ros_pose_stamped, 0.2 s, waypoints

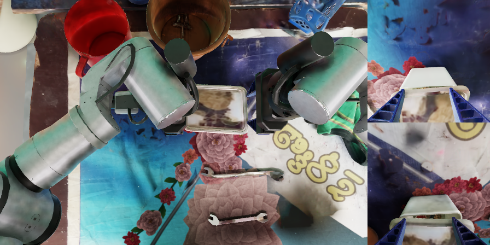R 397 -202 94, 1 13 -99, -100 9 0, 57. L 409 -49 91, 0 -13 -99, 100 -8 1, 57. Camera 302 -20 848, 10 -4 -99, -8 -100 4
right_pose: {position: {x: 0.3969, y: -0.2017, z: 0.0939}, orientation: {x: -0.675, y: 0.735, z: 0.044, w: 0.047}}
right_gripper: {position: 0.0573}
left_pose: {position: {x: 0.4093, y: -0.0490, z: 0.0911}, orientation: {x: 0.734, y: 0.676, z: -0.046, w: 0.047}}
left_gripper: {position: 0.0573}

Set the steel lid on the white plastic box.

right_pose: {position: {x: 0.3953, y: -0.2005, z: 0.0836}, orientation: {x: -0.674, y: 0.736, z: 0.044, w: 0.046}}
right_gripper: {position: 0.0580}
left_pose: {position: {x: 0.4078, y: -0.0515, z: 0.0817}, orientation: {x: 0.736, y: 0.674, z: -0.049, w: 0.047}}
left_gripper: {position: 0.0585}
